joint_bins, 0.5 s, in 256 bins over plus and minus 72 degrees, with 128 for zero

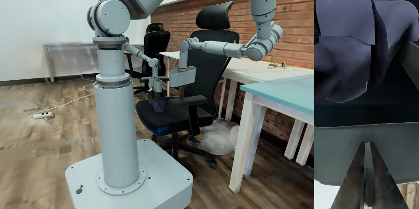R joints -9 95 1 -87 25 81 14, 230 50 689, 16 18 -97, 97 -23 11, 0. L joints -130 -54 143 -95 -18 62 134, 296 413 533, 0 -1 -100, 9 100 -1, 76. Camera -488 -717 1066, 53 76 -38, 82 -58 0

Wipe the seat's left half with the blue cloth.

128 128 128 128 128 128 128 0 128 129 127 128 128 127 128 222
